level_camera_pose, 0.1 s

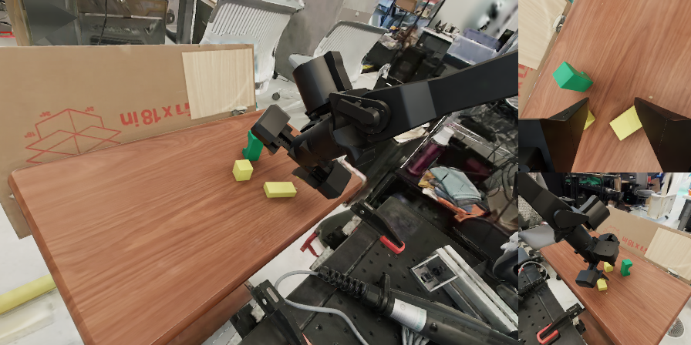R 142 308 404, -12 81 57, 89 34 -30, 55. Camera 367, 19 64 74, 96 -28 0
R536577351488581557589534470055

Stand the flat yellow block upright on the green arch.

R536578350488585552586535462054
